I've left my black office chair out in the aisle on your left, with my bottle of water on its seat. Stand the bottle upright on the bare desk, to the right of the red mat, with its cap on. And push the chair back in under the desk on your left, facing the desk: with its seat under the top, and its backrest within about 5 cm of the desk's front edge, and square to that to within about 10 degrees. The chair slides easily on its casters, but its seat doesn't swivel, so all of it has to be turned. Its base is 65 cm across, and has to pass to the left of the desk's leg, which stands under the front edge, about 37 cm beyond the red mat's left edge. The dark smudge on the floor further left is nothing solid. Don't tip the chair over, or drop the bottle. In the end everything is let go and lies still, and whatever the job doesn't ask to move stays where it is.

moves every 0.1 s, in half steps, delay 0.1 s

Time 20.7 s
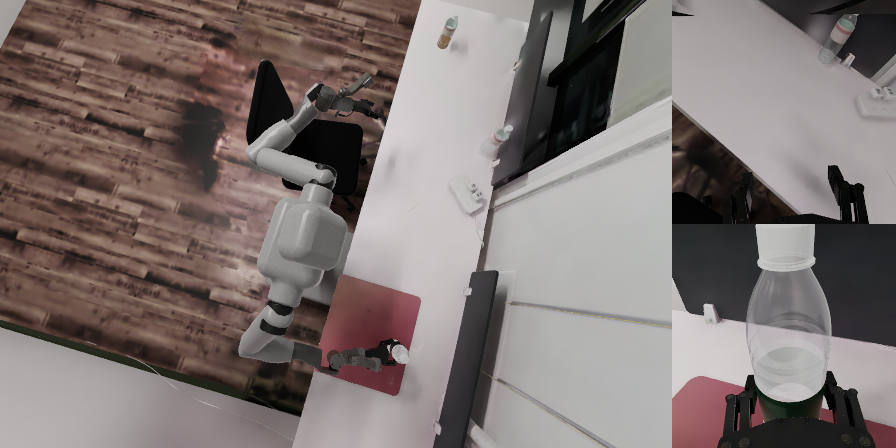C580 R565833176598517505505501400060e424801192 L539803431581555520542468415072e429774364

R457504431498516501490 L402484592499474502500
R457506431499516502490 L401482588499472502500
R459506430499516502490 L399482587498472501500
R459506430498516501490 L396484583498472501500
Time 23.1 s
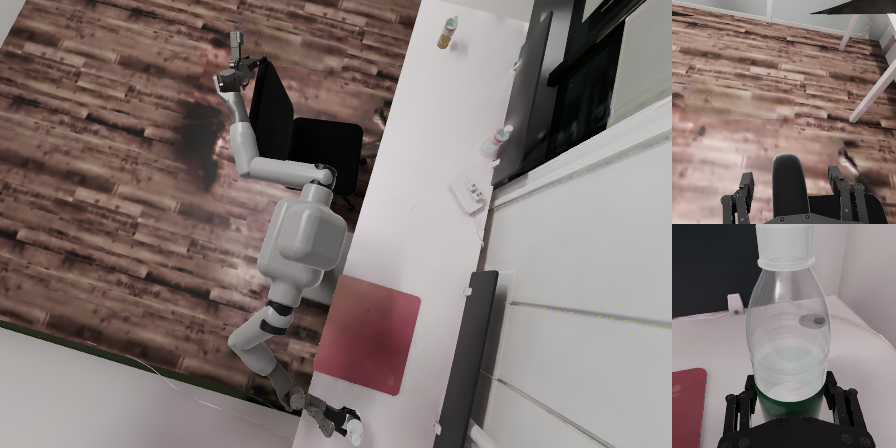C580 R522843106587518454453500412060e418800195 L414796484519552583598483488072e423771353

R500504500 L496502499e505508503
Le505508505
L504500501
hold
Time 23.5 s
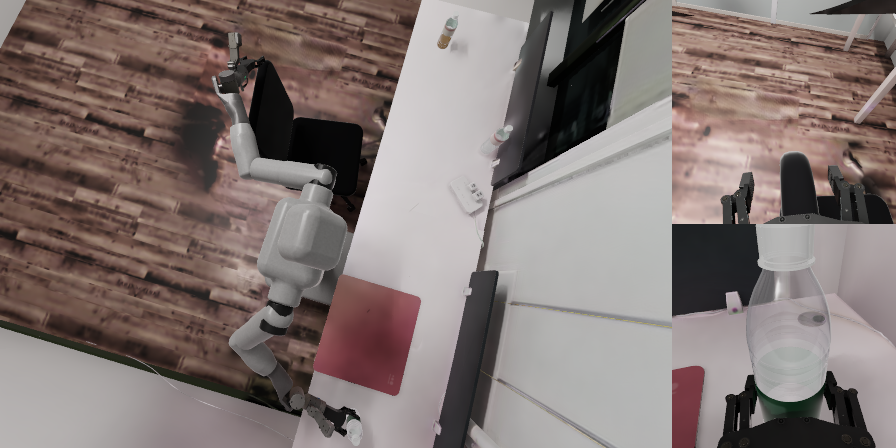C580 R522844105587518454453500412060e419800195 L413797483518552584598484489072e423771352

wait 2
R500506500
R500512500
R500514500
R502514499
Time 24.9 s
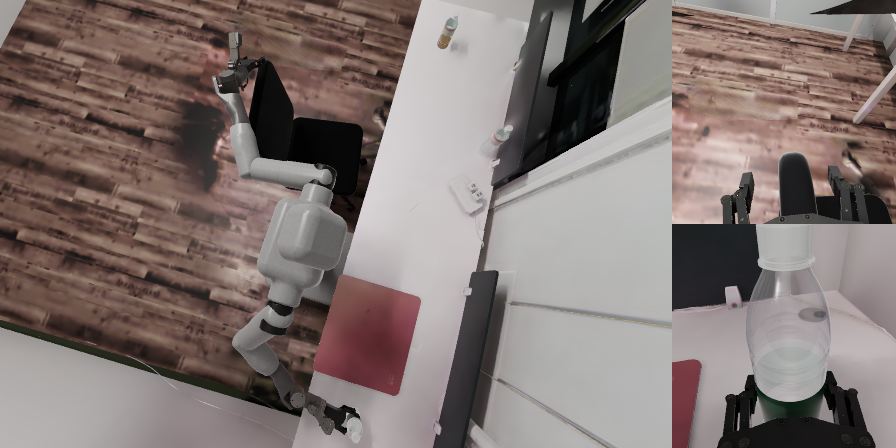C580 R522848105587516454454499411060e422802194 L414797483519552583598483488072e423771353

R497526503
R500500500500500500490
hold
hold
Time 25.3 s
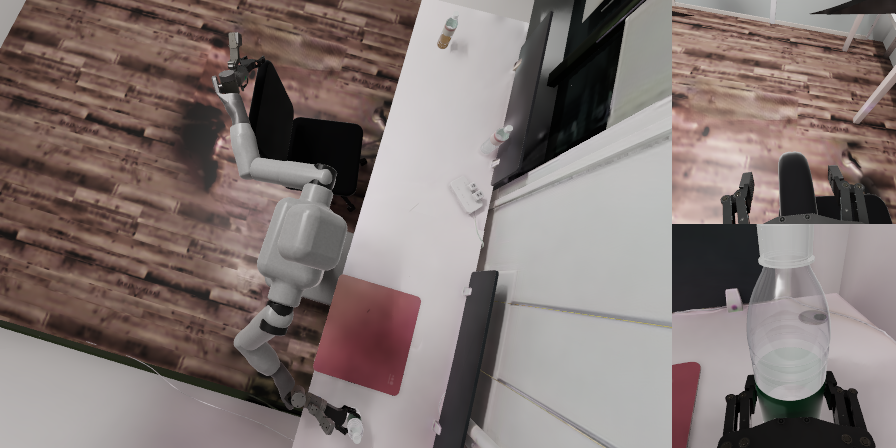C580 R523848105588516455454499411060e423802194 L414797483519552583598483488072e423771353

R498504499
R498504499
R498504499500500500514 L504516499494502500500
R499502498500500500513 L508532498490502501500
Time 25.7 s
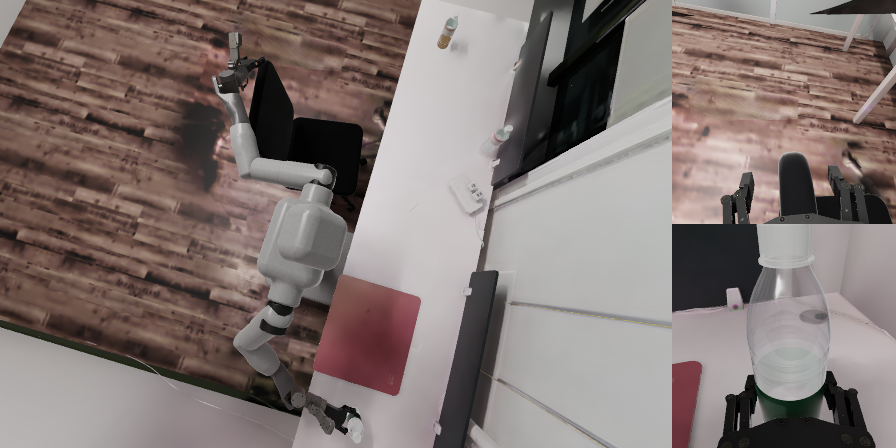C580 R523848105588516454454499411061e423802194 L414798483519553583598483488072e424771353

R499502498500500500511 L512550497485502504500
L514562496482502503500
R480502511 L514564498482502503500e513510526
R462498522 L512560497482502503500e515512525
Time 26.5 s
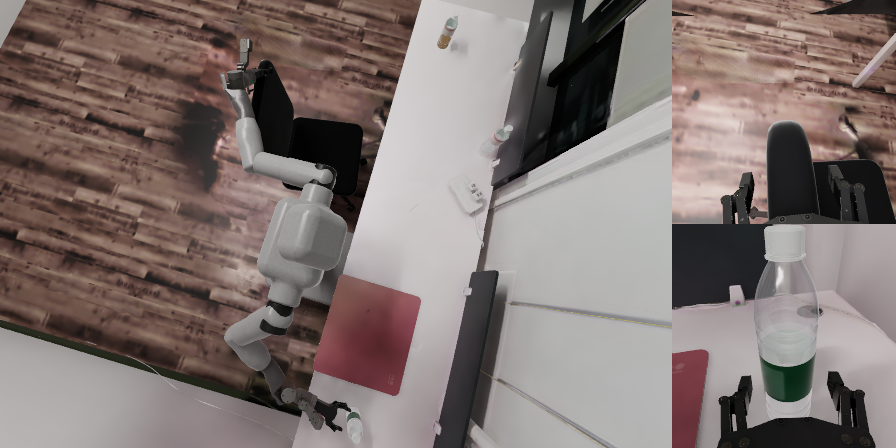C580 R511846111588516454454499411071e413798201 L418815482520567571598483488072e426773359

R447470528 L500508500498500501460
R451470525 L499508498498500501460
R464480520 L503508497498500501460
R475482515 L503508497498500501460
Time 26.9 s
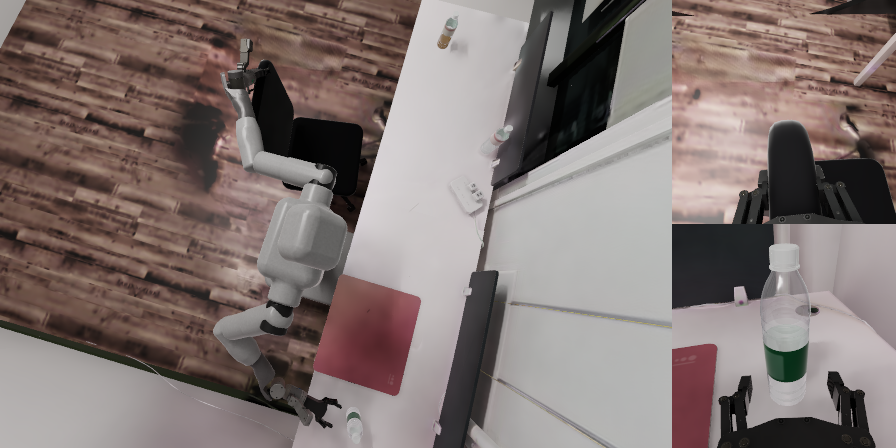C580 R502840116588515454454499411071e406793206 L418816483520568571598484488040e426772360

R480480511 L503508497498500499461
R482480511 L501506498498500499461
R486484508e491494519 L501506498
R487488507e494498516 L503506497
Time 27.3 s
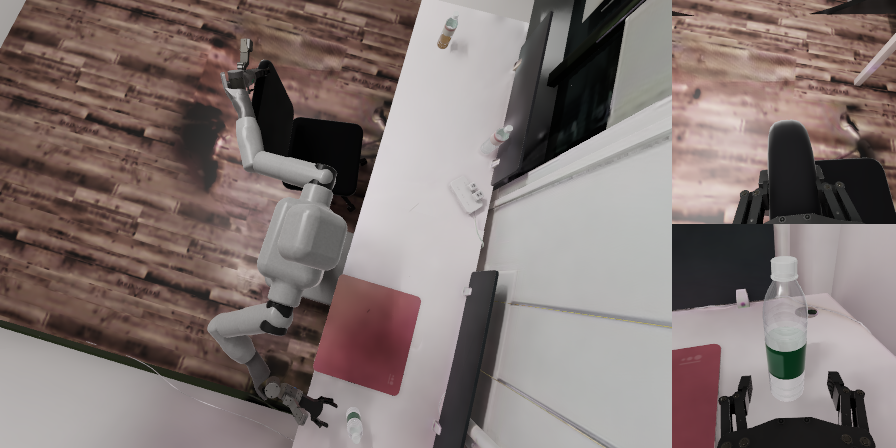C580 R499836118588516454454499411071e402790209 L418816483520568571598484489039e426772360

R489490505 L503506497
R491490506 L501506498
R491490506 L501506498
R491490506 L503506497
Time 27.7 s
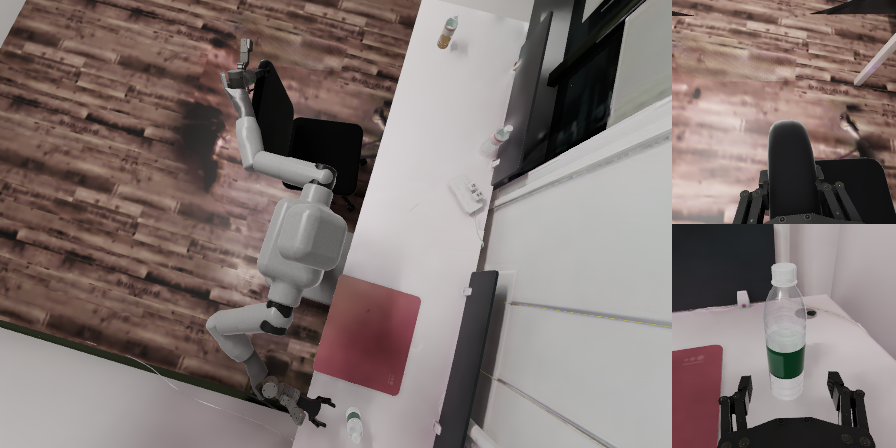C580 R497834118588515454454499411071e401790211 L418816483520568571598483489039e427773360

R495496503 L503506497e504510501
L501506498
L503506497
L503506497
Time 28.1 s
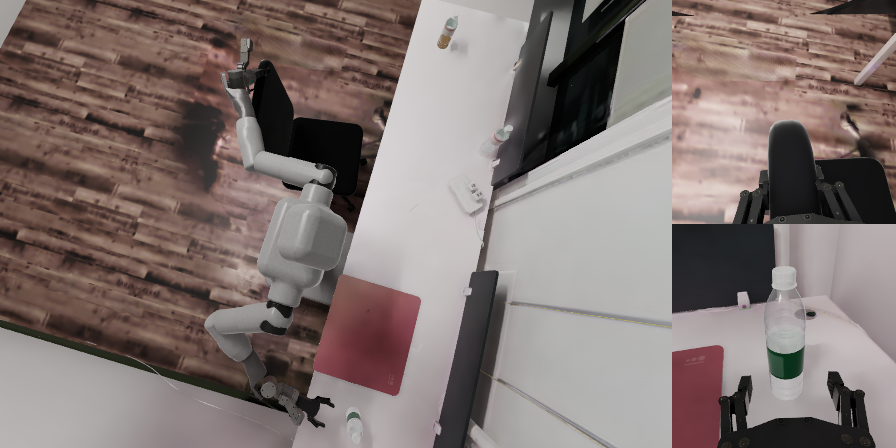C580 R496833119588515454454499411071e401789211 L418816483520568571598484489039e427774360

L503506497
L501506498
L501506498
L503506497
L510506506500498500490
L519506516500494500490
L535506530499492498490
L547506537499492498490
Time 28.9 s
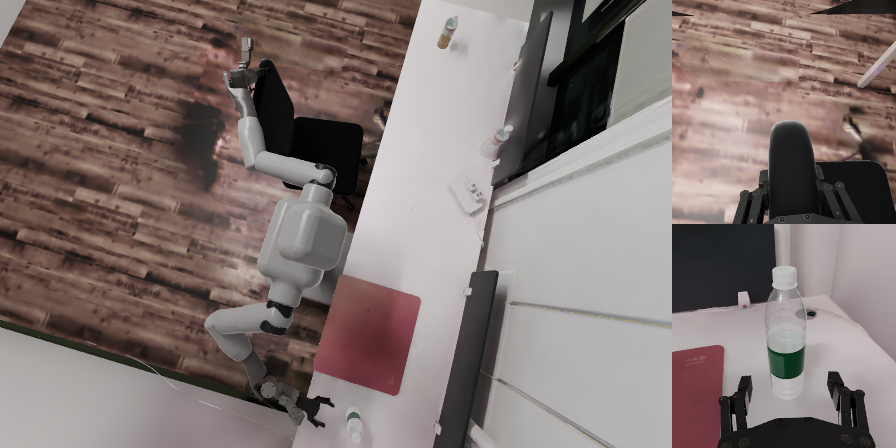C580 R496833119588515454454499411071e401789211 L420816485516568571598484493040e429776363

L559506544499492498490
L566506547499490498490
L552506532499494496490
L553506528499496496490e521508524
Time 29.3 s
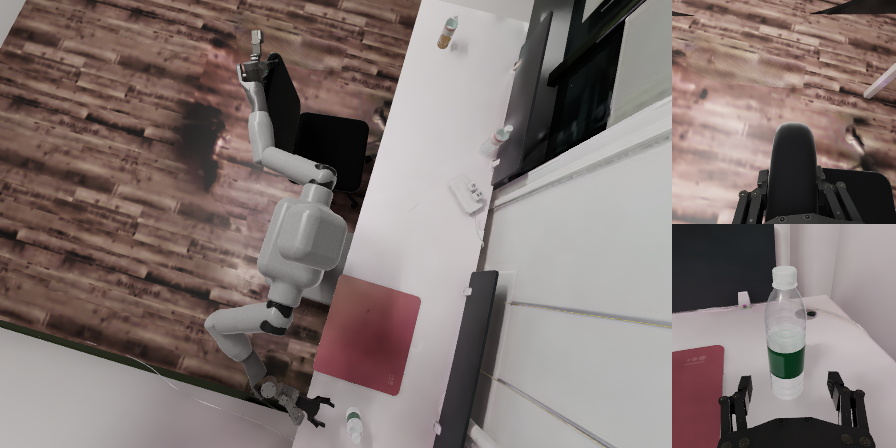C580 R496833119588515454454499411071e401789211 L431815494512568573599484499041e435779369

L554506531498492499490e526508528
L555506535499492502490
L566506532
L572506531499498496490
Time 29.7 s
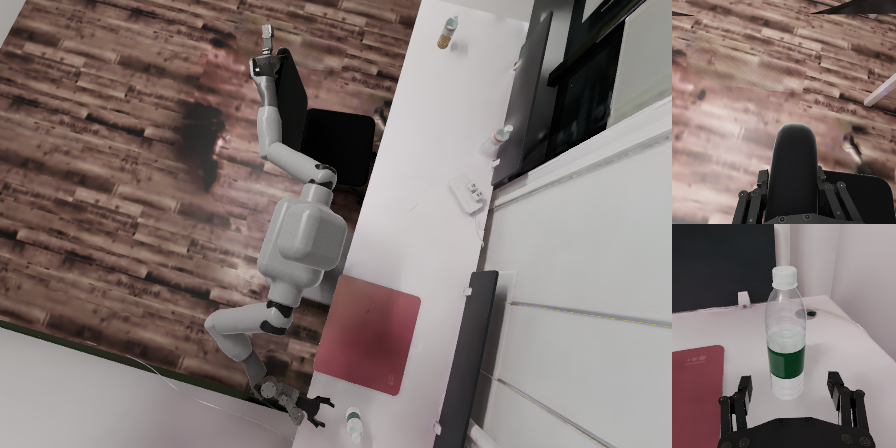C580 R496833119588515454454499411071e401789211 L440815501508568573599485504042e441782375

L569506527499496496490
L569506525
L571506525e527498524
L568506521e521492524
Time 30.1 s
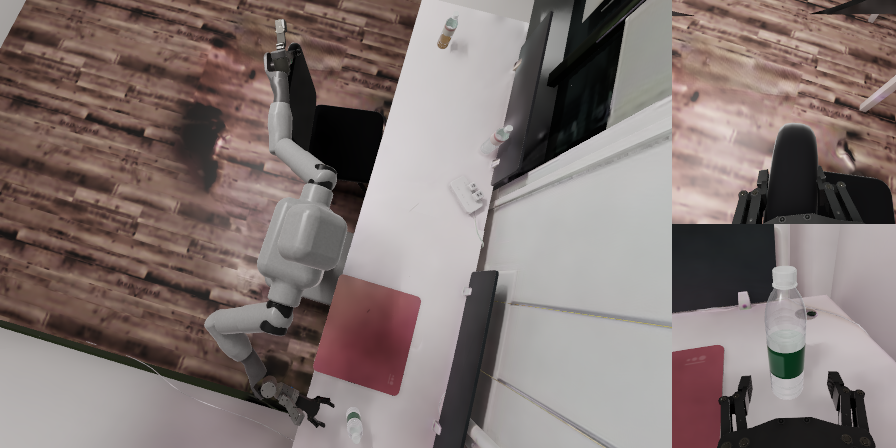C580 R496833119588515454454499411071e401789211 L454815506507568573598483506042e449784381

L569506519
L571506517
L567506518
L572506514498504499490
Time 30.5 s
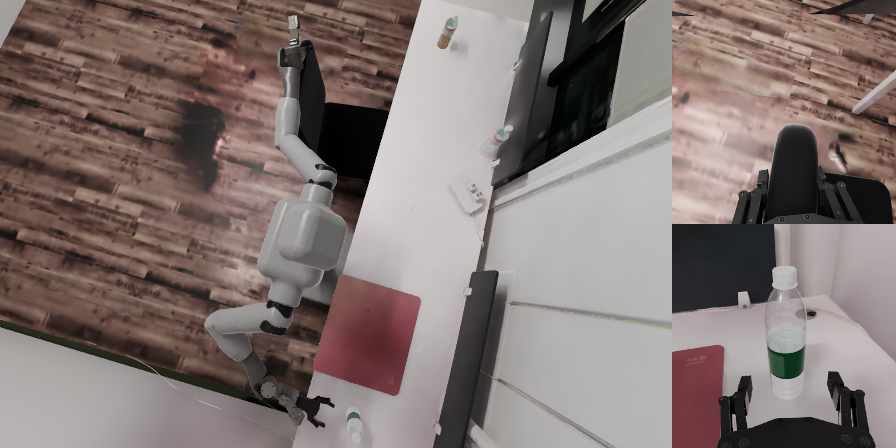C580 R496833119588515454454499411071e401789211 L467815510507568573598484506042e454783385

L575506511e525494518
L570506508500504500490e521494515
L572506506500508500490
L573506503498506501490
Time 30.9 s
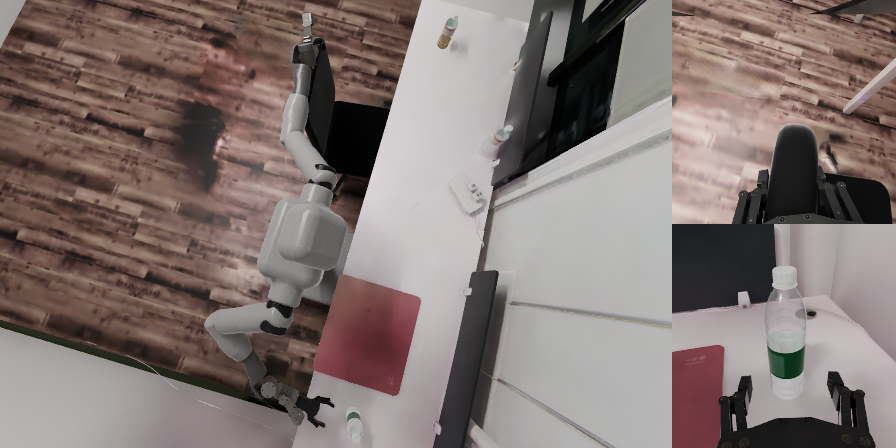C580 R496833119588515454454499411071e401789211 L481815513510568573599483502042e460783389

L569506503498506501490
L574506499498506499490
L576506497498508499490
L573506495499508498490
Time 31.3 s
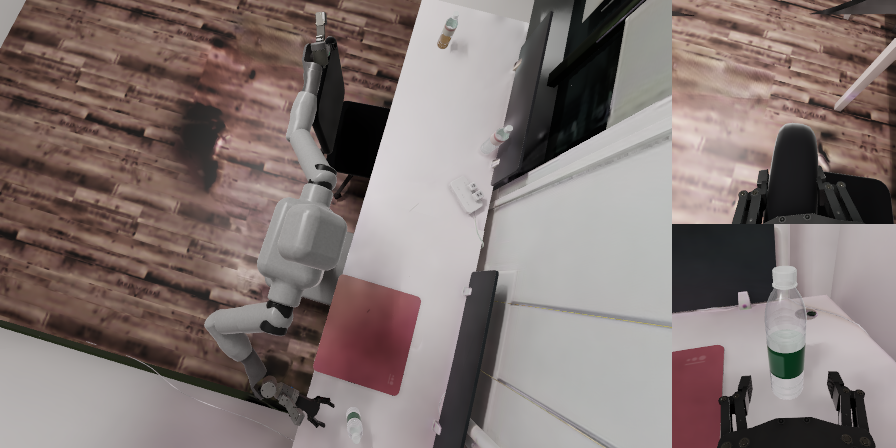C580 R496833119588515454454499411071e401789211 L494815513512568572599484499042e466783391

L574506491499508498490
L575506486498506501490
L573506487498506501490e516498506
L576506482498508499490e514498505
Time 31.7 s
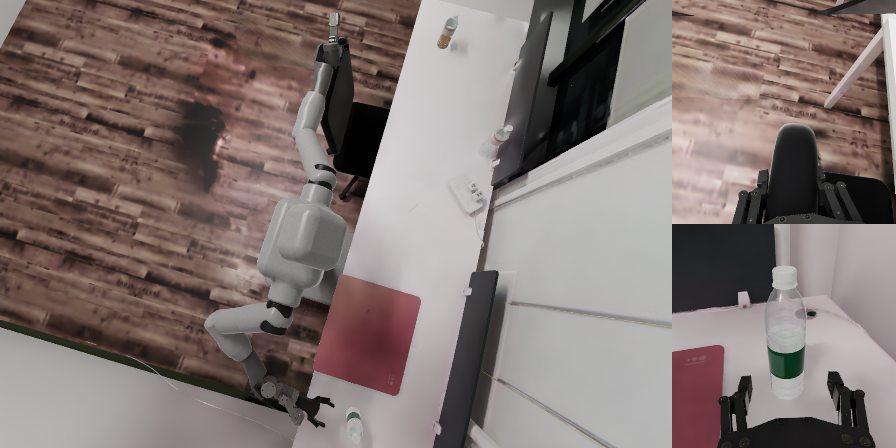C580 R496833119588515454454499411071e401789211 L508815512515568572599483495042e471784392

L574508481498510501490
L565506481500508500490
L566506476500508500490
L569506472498506501490
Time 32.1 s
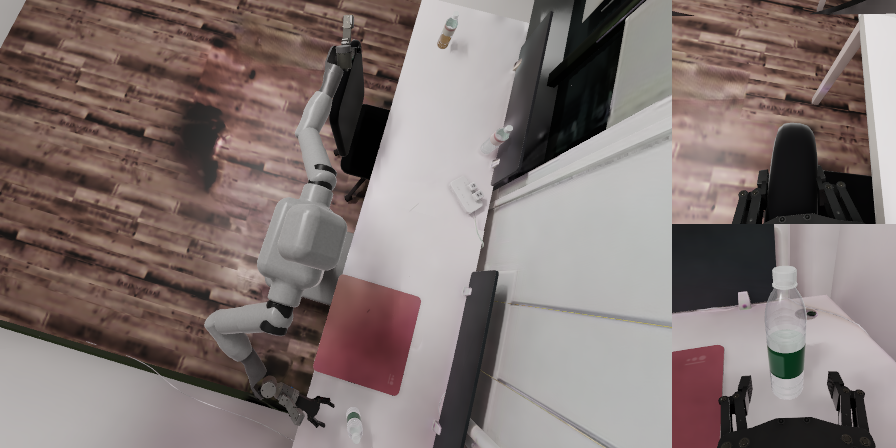C580 R496833119588515454454499411071e401789211 L521815509519567571598484490042e475785393

L569506472498506499490
L572506467498508499490
L568506466498508499490
L556506469
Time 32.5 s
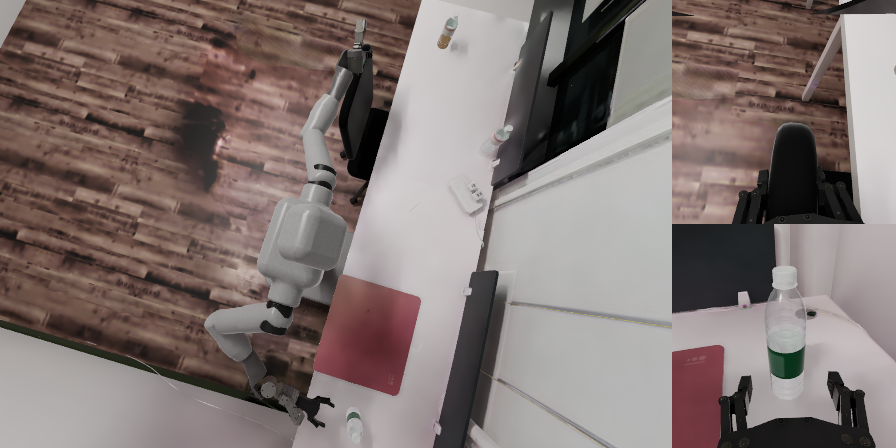C580 R496833119588515454454499411071e401789211 L534815503521568570598484486041e479788392

L546506471
L537506474
L529506478500502500490e501504498
L524506481e496500499
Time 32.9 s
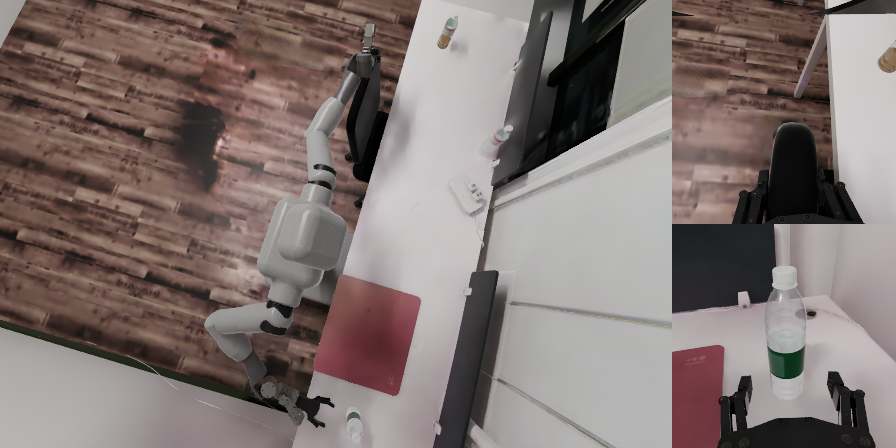C580 R496833119588515454454499411071e401789211 L542815498522568570597483485041e482789391

L513506488
L510506491
L510506489
L512506489
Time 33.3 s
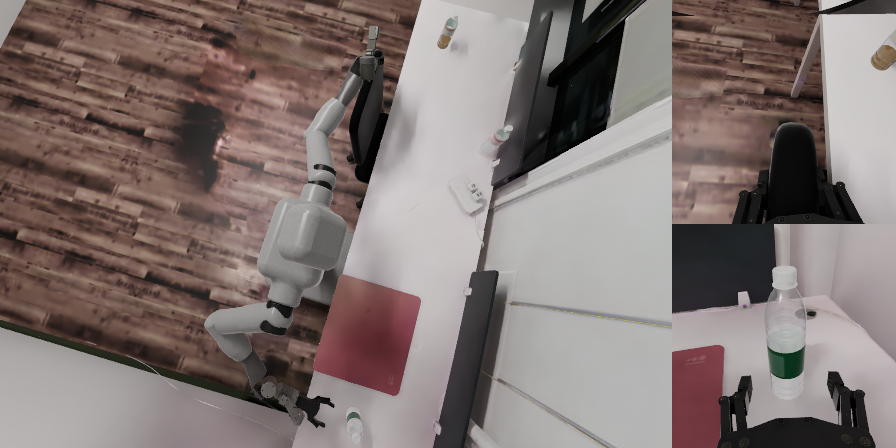C580 R496833119588515454454499411071e401789211 L545815497522568570597484485041e482789391

L515506486
L515506486
L513506488
L506506492
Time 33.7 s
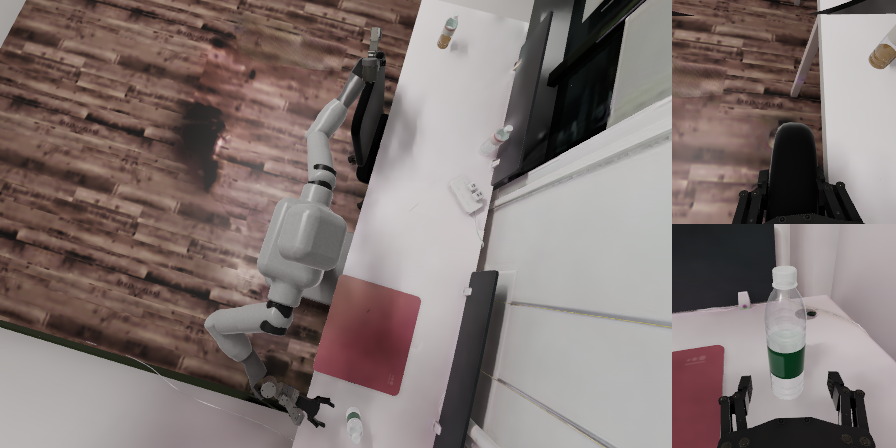C580 R496833119588515454454499411071e401789211 L547815495523568570597484485041e483790391

L503506495
L501506498
L501506498
L501506498
L501506498
L501506498
L501506498
L505506495498502501490
L510506491
L516506490
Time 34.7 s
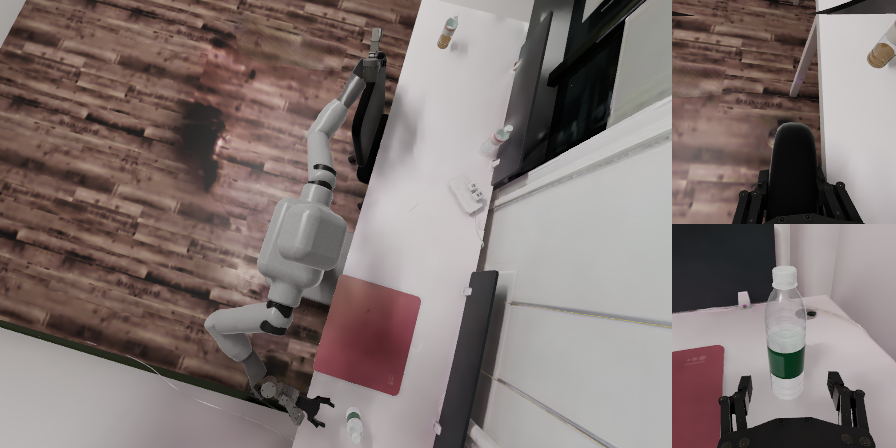C580 R496833119588515454454499411071e401789211 L548815495523568570597484484041e483790391

L517506487
L515506488498504499490
L516506490
L516506490
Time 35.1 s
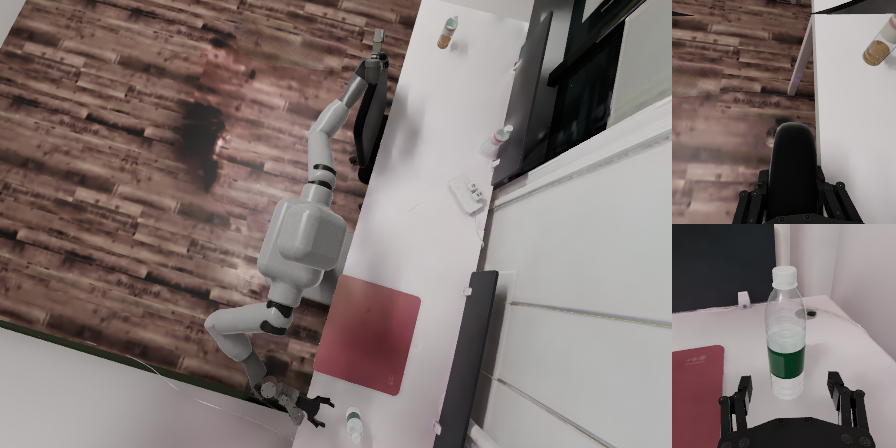C580 R496833119588515454454499411071e401789211 L550815493523568569597483483041e484790391

L516506490
L515506488
L515506488
L516506490
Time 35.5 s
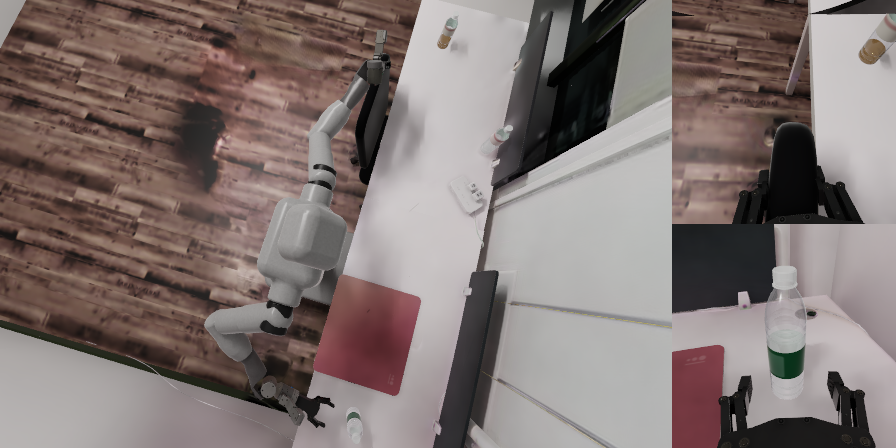C580 R496833119588515454454499411071e401789211 L553815492524568569597483483041e485791390

L516506490500504500490
L516506490
L516506490
L515506488
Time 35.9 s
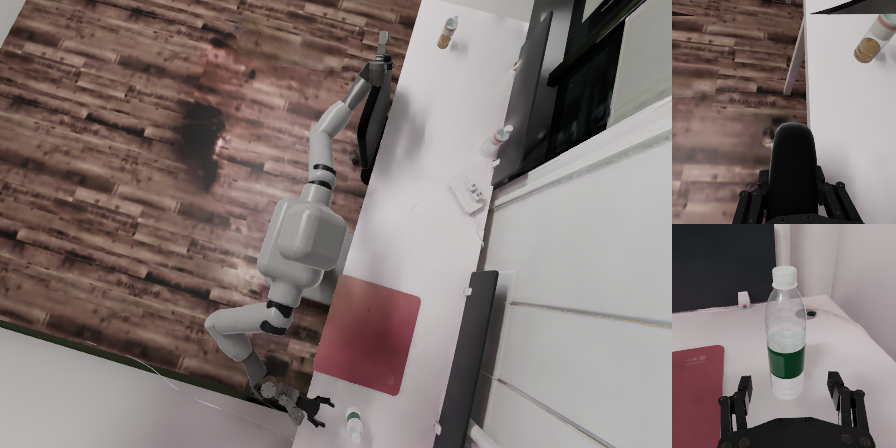C580 R496833119588515454454499411071e401789211 L555815491524568570597484482041e486791390

L515506488
L514506490
L514506490
L514506490498502499490
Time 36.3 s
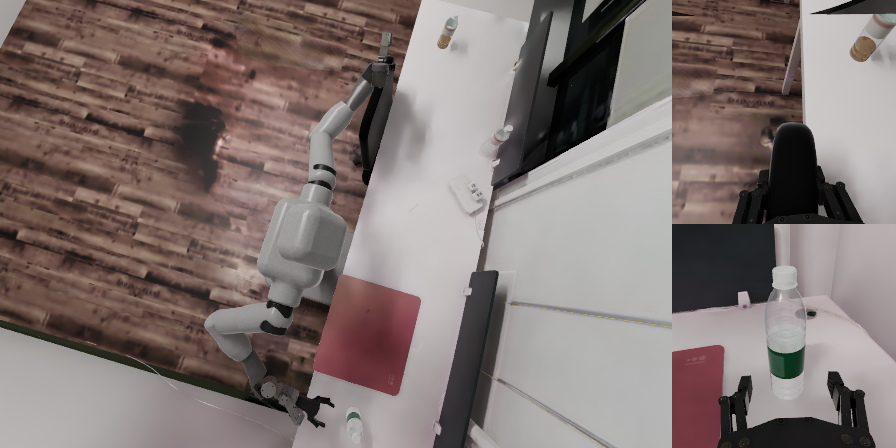C580 R496833119588515454454499411071e401789211 L557815489525568570597484482041e487791390

L510506491
L510506491
L514506490
L516506490
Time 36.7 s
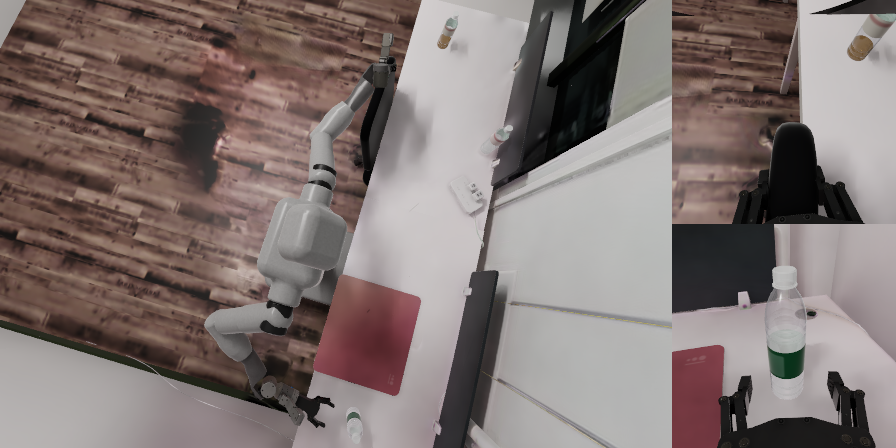C580 R496833119588515454454499411071e401789211 L559815488525568569597483481040e488791390

L517506487498504501490
L516506490
L520506489
L524506488
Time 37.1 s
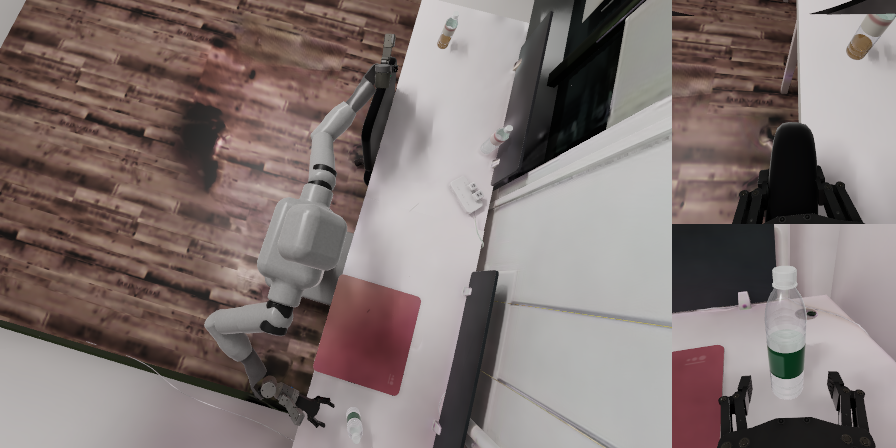C580 R496833119588515454454499411071e401789211 L560815488524568569597485482040e489791390

L500500500500500500490
hold
hold
hold
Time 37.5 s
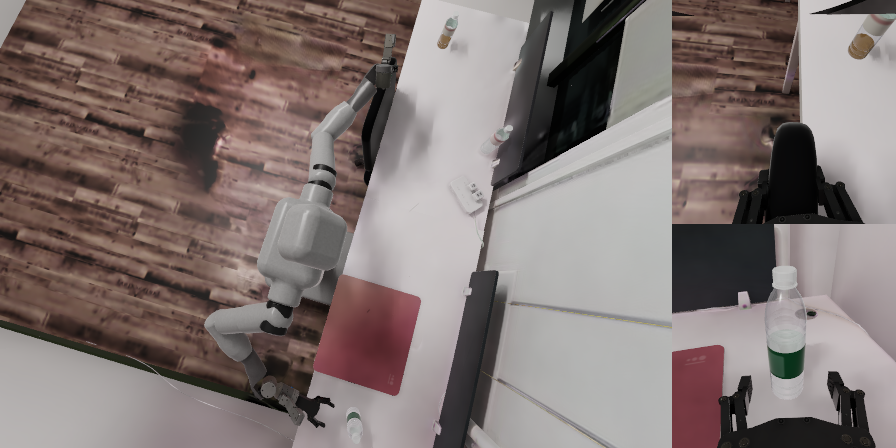C580 R496833119588515454454499411071e401789211 L560815488523568570597485482040e489791391

hold
L504500499500500500533
L504500499500500500533
L502500499500500500529
L496502501500498500510
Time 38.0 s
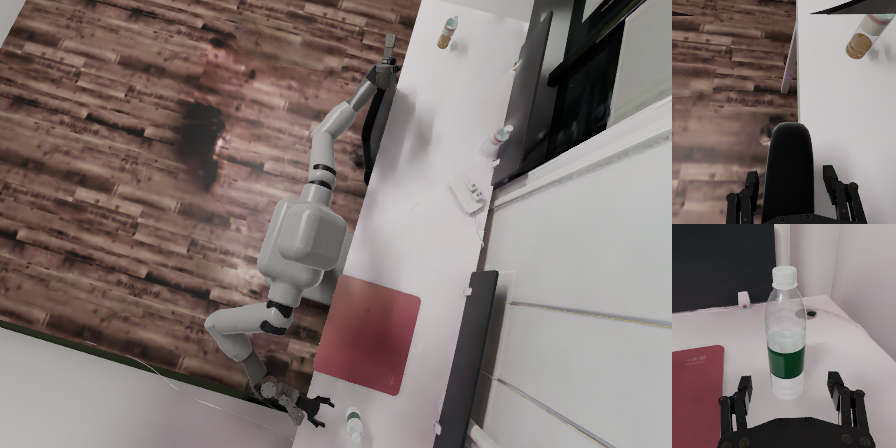C580 R496833119588515454454499411071e401789211 L560815488524568569597485481071e489791391

hold
hold
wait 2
L494480502504500501500
L492458502510498499500
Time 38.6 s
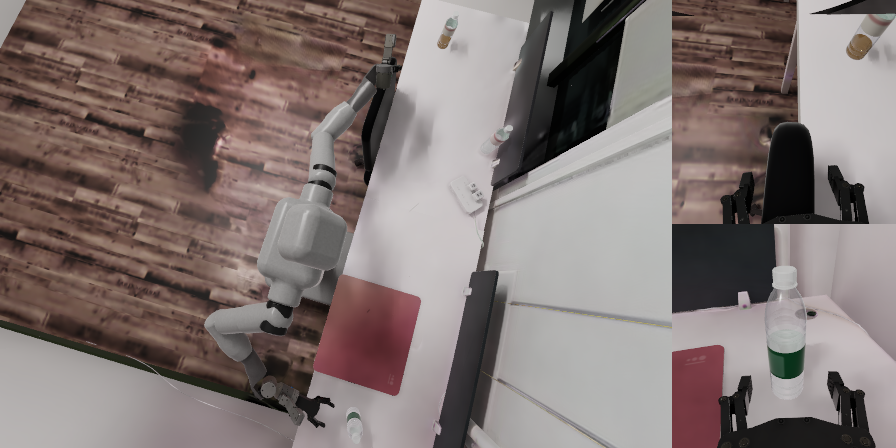C580 R496833119588515454454499411071e401789211 L560814488524567570597485482072e488791390

L488432503518498497500
L486420502520498497500
L483416490517498495500
L482418478517498495500
